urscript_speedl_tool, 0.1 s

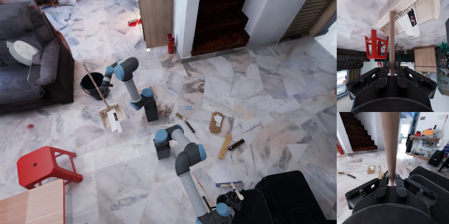R 515 1405 109, 58 32 75, 81 -9 -58, 18. L -691 1434 1028, -20 32 -93, 98 -1 -21, 17. Camera 1923, 0 87 50, 100 0 0

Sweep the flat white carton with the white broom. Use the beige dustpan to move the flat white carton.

speedl(in_tool([-0.003, -0.001, 0.001, 0.00, 0.00, 0.00]), a=5) # right
rq_move(254) # right
speedl(in_tool([-0.040, -0.072, -0.194, 0.98, 0.04, 0.33]), a=5) # left
rq_move(254) # left
